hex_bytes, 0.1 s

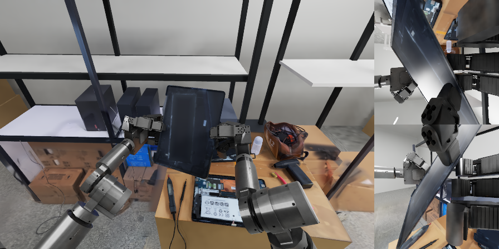R 72 358 451, -92 6 40, -36 -59 -72, 0, tips -61 -83 121, -59 -91 115, -32 -97 101, -6 -90 64. L -60 376 509, 97 -15 -18, 23 50 83, 0, tips -57 100 107, -55 108 107, -24 109 102, -11 105 33. Base. Camera 646, 0 58 81, 100 0 0

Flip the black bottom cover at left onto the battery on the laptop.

800800800800800800FFF8008008008008008008007F68198008008007E97FA8007FE7FF80CFFF800800800800800800800800800800800800800800800
